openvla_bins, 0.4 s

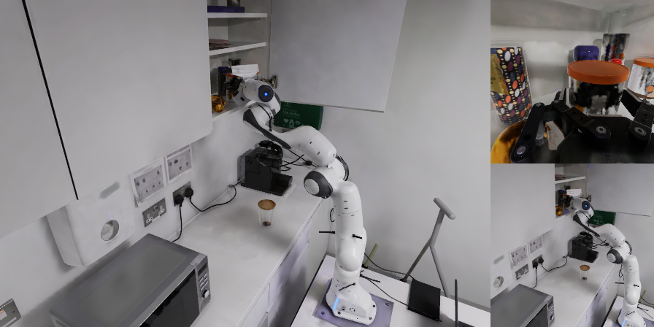R -60 -398 1543, -42 -33 84, 91 -18 38, 88. Camera 1071, 0 -90 -43

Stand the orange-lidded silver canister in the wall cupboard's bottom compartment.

145 137 90 128 128 128 255
